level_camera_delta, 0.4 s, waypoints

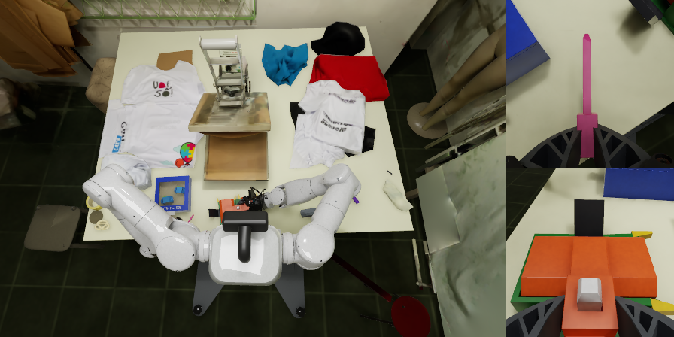R -83 1288 214, -82 56 -11, -14 -1 99, 32. L -352 1250 109, 18 94 28, 87 -2 -50, 13. Camera 1343, -1 95 32, 100 1 0

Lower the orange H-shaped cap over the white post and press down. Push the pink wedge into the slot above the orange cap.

R507514500500500497468 L500500500500500500487
